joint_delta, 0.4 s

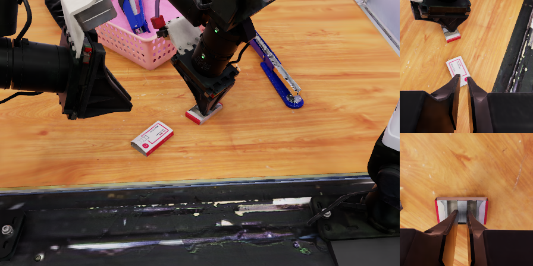R joints 46 97 53 -21 1 1, 238 -64 18, 29 29 -91, 70 -72 0, 11. L joints -52 45 20 -1 14 7, 144 60 123, 34 -83 -43, -92 -38 1, 8. Camera -218 -27 437, 68 -4 -74, -6 -100 0

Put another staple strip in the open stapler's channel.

R484419512463496505493 L497496500500500500499
